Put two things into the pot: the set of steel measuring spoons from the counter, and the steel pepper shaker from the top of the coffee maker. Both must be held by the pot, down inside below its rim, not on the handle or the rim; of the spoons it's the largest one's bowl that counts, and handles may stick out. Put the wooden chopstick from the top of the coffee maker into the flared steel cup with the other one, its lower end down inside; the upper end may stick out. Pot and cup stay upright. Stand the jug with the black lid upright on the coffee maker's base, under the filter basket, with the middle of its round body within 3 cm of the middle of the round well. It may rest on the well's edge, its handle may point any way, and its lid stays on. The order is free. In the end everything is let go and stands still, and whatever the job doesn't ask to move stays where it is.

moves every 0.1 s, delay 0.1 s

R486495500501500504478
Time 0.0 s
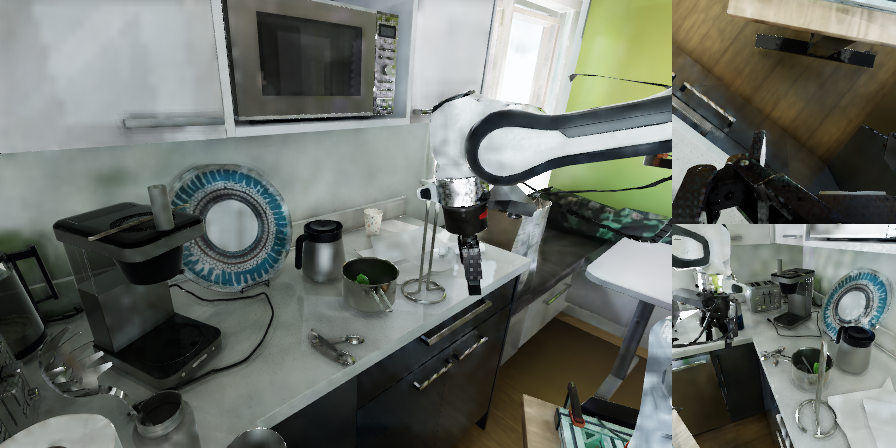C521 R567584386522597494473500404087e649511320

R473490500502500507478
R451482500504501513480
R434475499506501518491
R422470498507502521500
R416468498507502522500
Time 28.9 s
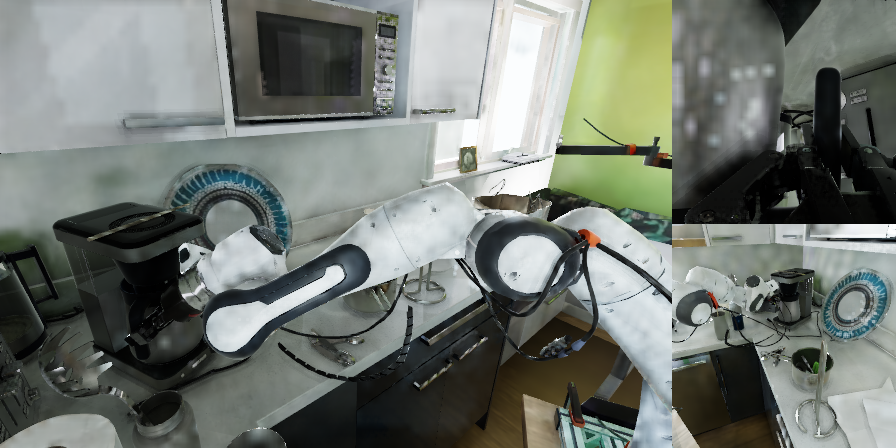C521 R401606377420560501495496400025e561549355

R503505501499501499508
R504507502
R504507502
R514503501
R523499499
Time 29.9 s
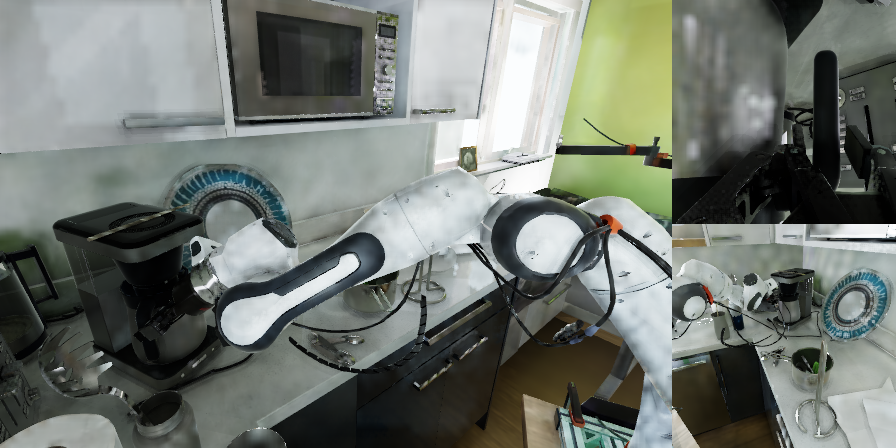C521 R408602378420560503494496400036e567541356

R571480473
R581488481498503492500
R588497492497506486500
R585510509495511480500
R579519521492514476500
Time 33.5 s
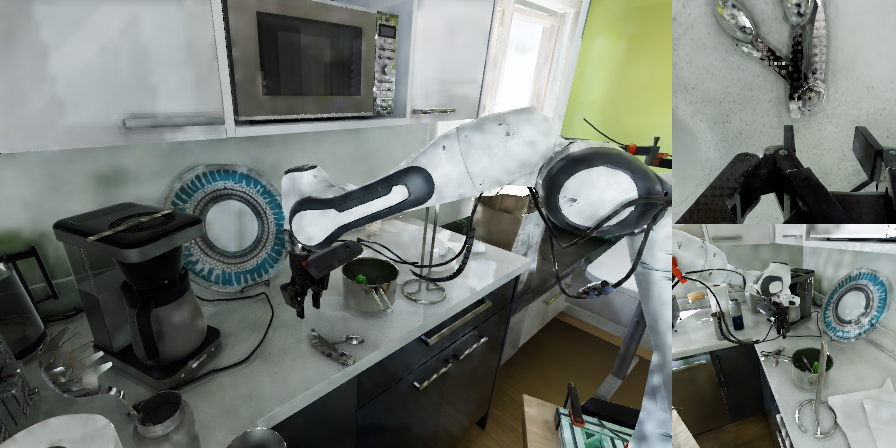C521 R483620414502600499433501426052e585525358

R505542502
R504539503501501503500
R503532503502501503500
R502527502502501503500
R501524502502501502500
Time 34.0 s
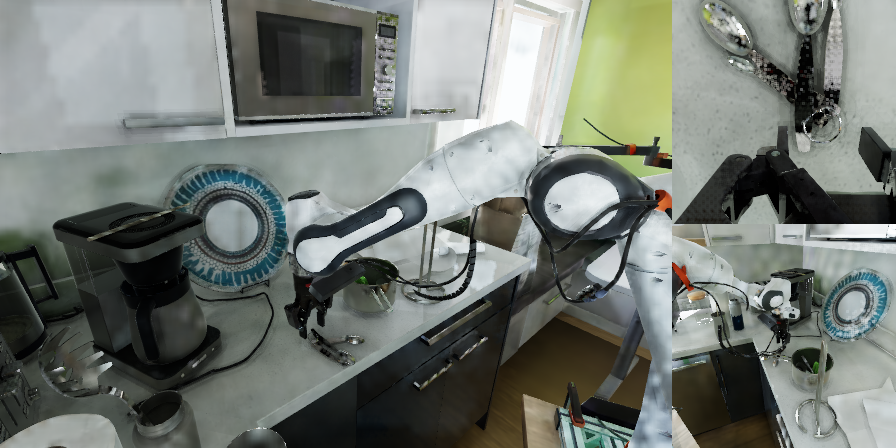C521 R485634414503600498432500426056e583527360

R501522502502501502500
R500516503502501502500
R500511503502501503500
R500506503502501503500
R500503503502501503500
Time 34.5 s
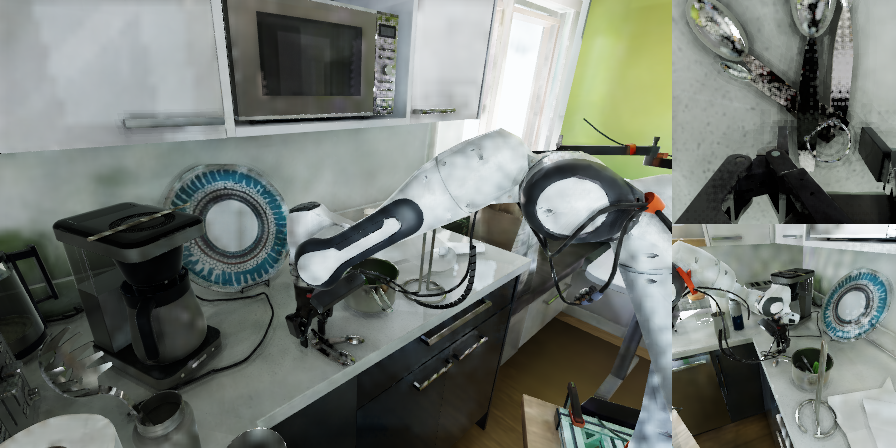C521 R485640414503600498433500426056e581529361

R500502503502501502500
R501502503502501502500
R501502502
R502501500
R502500499
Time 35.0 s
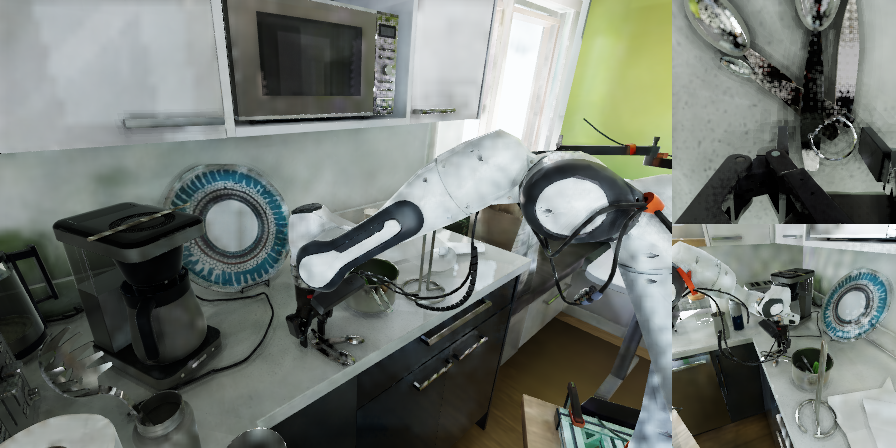C521 R485641415501600499432500426056e581529361

R501498498
R501497498
R501496498
R501497499
hold
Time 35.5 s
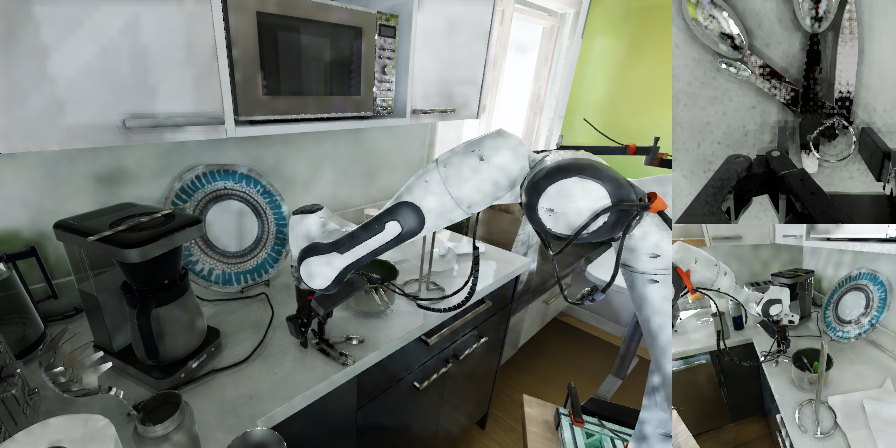C521 R485641414500600500432500427056e582528360

hold
hold
hold
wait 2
R500501500500500500460
R500500500500500500460
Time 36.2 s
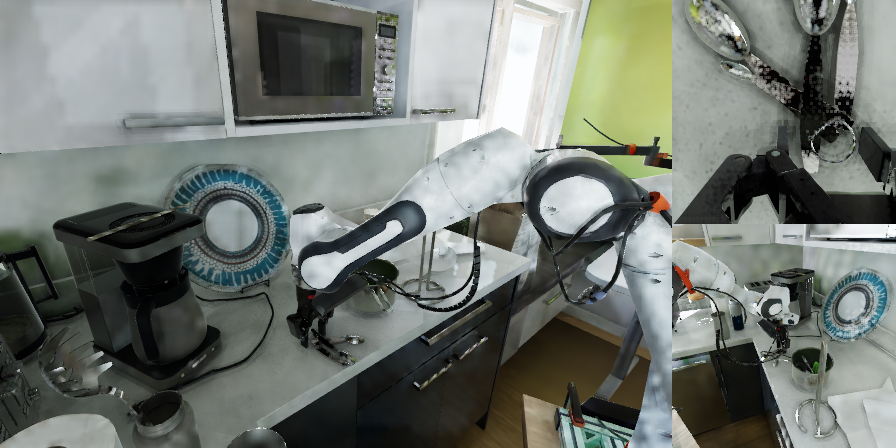C521 R486641414500600500432500427055e582528360

R500501500500500500460
R500501500500500500460
R500501500500500500463
R500500500500500500463
R501488500500500500463
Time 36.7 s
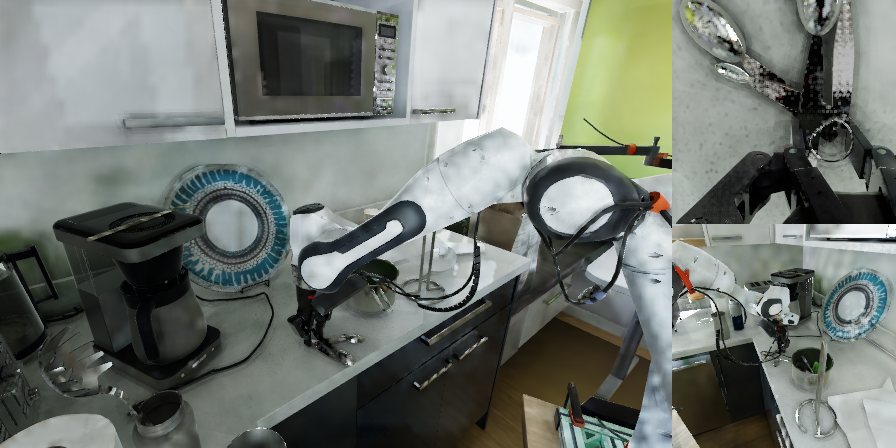C521 R486641414501600500432500427037e582528360

R503475499
R506461498
R509451497
R510446496
R511445496
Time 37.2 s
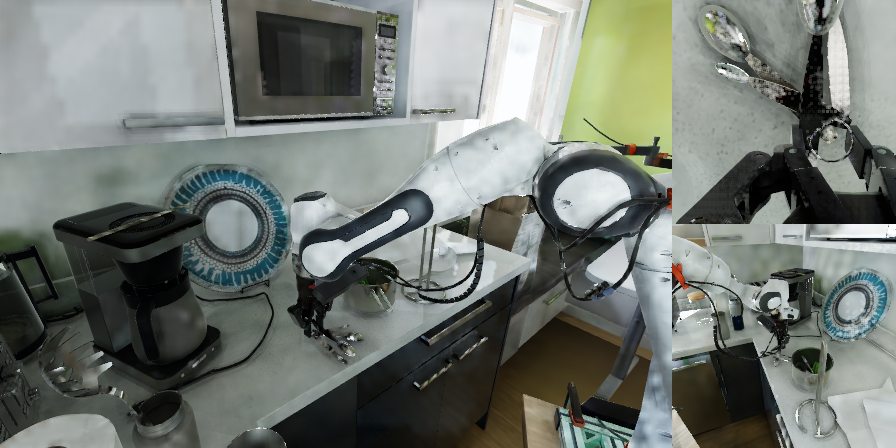C521 R486632415500600501432501427037e585525358

R511444496
R510444498499501500490
R512440505502504504490
R514437511506506507490
R518436519511510511490
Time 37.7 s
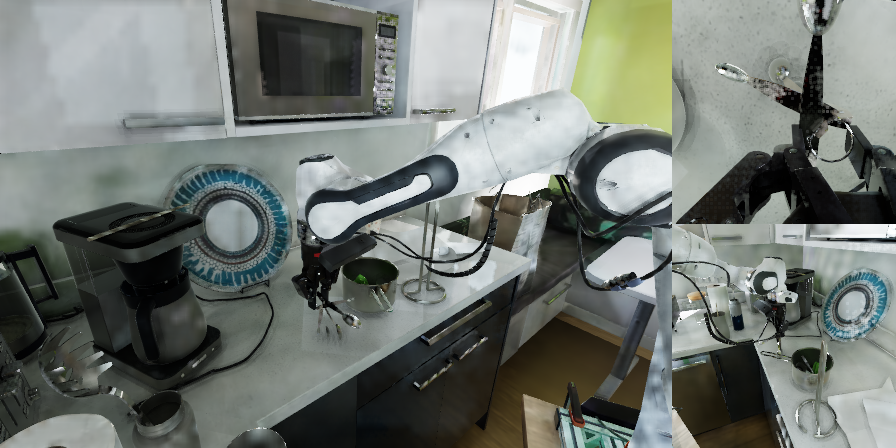C521 R489611416498600505430502428037e593518352

R523438524515513514490
R525442528518514517490
R527446530519515518490
R529452532520515518490
R529456534520515518490
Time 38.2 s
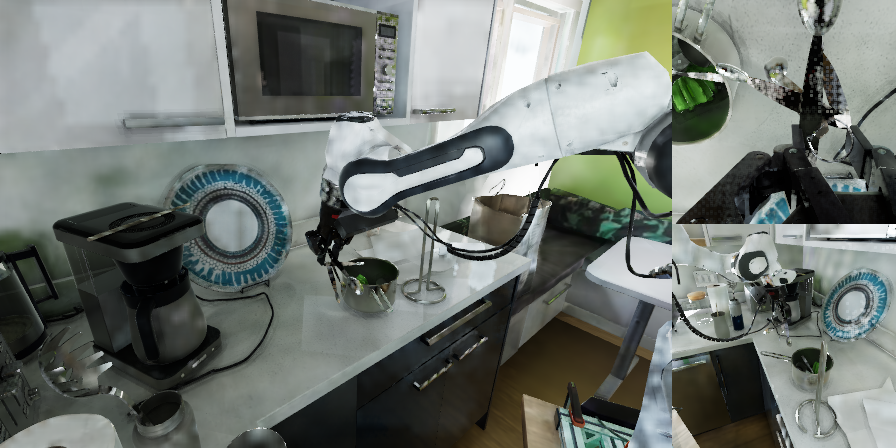C521 R496588427482595527419501442037e607511344

R530464537520515518490
R530469540520514518490
R532477545520514518490
R533483548520514518490
R532489549519514517490
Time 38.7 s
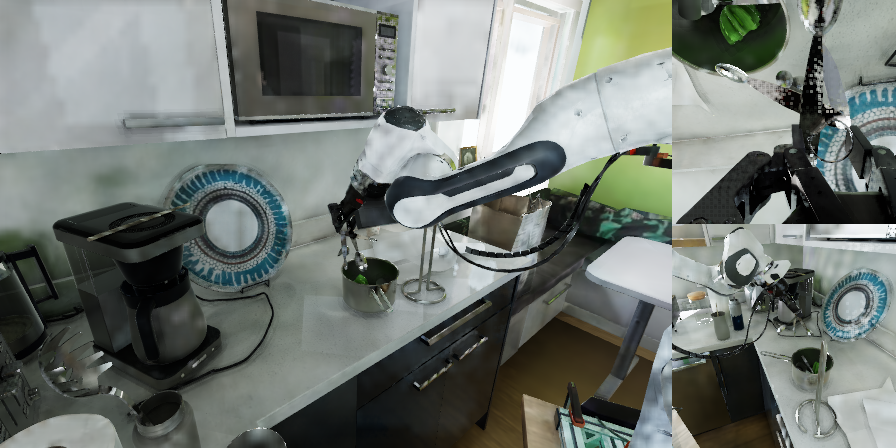C521 R506574444471577556409496459037e618508338

R531494549518513517490
R525502543515511515490
R520510538513510514490
R509519526508506510490
R500524518504504506490
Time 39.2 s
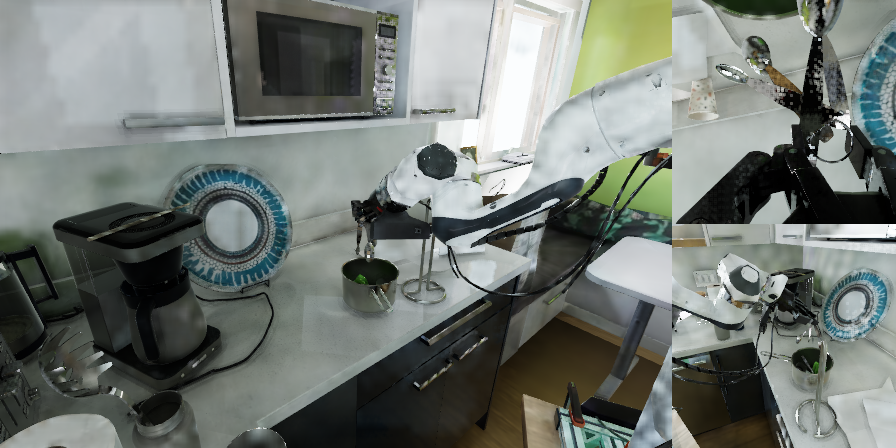C521 R519575460469557577405487472037e619508338

R494516512501502504490
R491506510
R491497509
R492493510
R493492511
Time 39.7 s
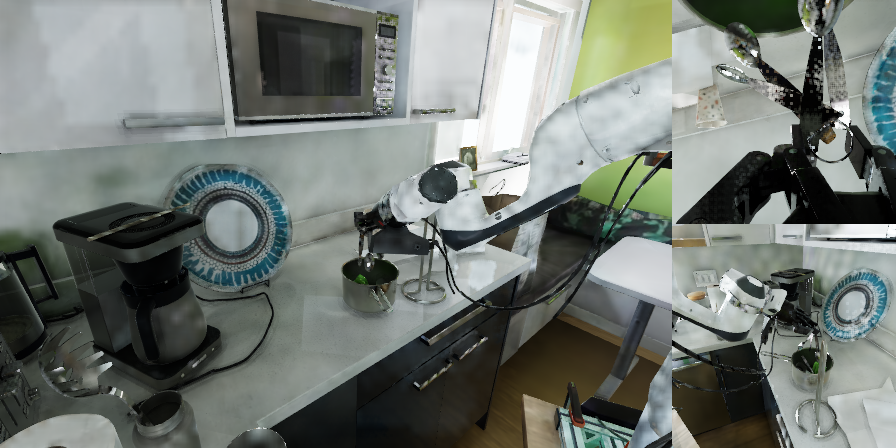C521 R520582461470555578405483475037e617509341

R493493511
R494495510
R495498507
R496500504
R498501501
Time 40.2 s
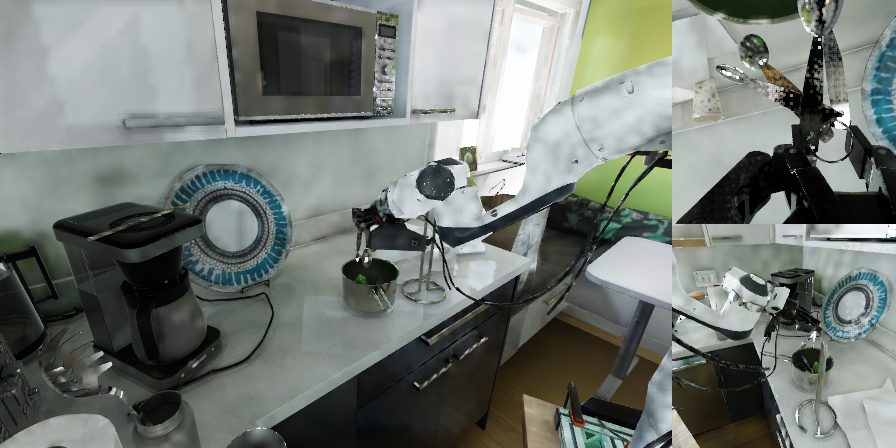C521 R519580464469553579405483474037e617509342

hold
hold
R502499498
R502499499
R502499499
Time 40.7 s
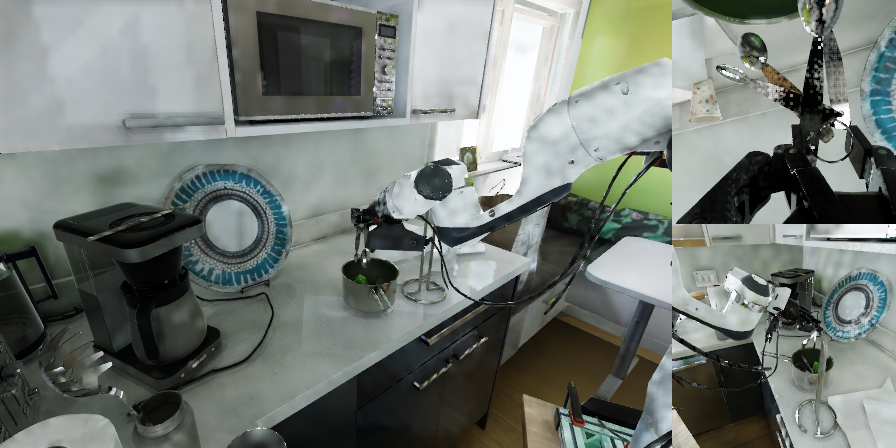C521 R518580464469554578405483474037e616509343

R502499499
R502499499
R502499499
R502499499
R502499499
R502499498
R501499498
R501500498
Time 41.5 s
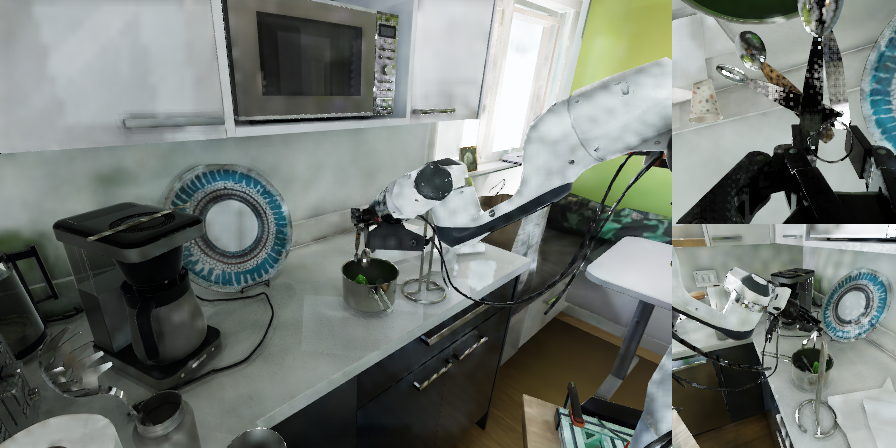C521 R518580464469553579405483474037e616509343

R501500498
R501501499
R501501499
R501502499
R501509499
R501517499
R501526499
R499533501
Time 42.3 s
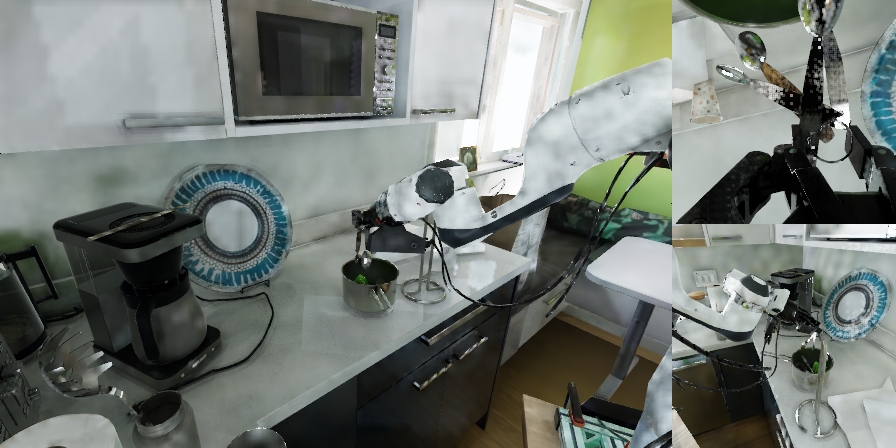C521 R519582463469553579405483474037e616509343

R498539503
R496542505
R495538506
R495534506
R494527507
